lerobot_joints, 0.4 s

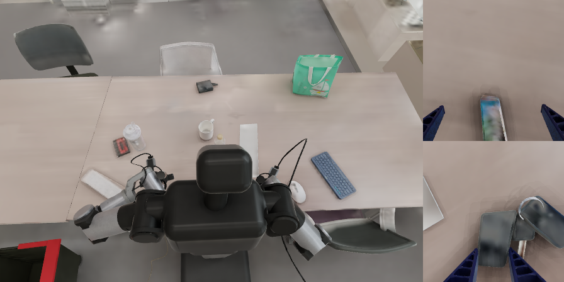R joints 20 -40 21 -140 -2 85 -22, 202 -306 30, 37 -23 -90, -54 -84 0, 31. L joints 3 63 -25 -147 23 86 20, 248 276 92, 40 8 -91, 21 -98 0, 102. Camera -167 24 1309, 46 -3 -89, -5 -100 1
{"right_j1.pos": 19.9, "right_j2.pos": -39.6, "right_j3.pos": 20.7, "right_j4.pos": -140.3, "right_j5.pos": -1.6, "right_j6.pos": 85.1, "right_j7.pos": -22.4, "right_grip.pos": 30, "left_j1.pos": 3.1, "left_j2.pos": 62.9, "left_j3.pos": -25.2, "left_j4.pos": -147.1, "left_j5.pos": 23.4, "left_j6.pos": 86.3, "left_j7.pos": 19.7, "left_grip.pos": 99}

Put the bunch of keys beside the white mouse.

{"right_j1.pos": 20.2, "right_j2.pos": -39.0, "right_j3.pos": 21.7, "right_j4.pos": -137.6, "right_j5.pos": -0.3, "right_j6.pos": 82.5, "right_j7.pos": -22.1, "right_grip.pos": 0, "left_j1.pos": 3.1, "left_j2.pos": 62.9, "left_j3.pos": -25.2, "left_j4.pos": -147.1, "left_j5.pos": 23.4, "left_j6.pos": 86.3, "left_j7.pos": 19.7, "left_grip.pos": 100}
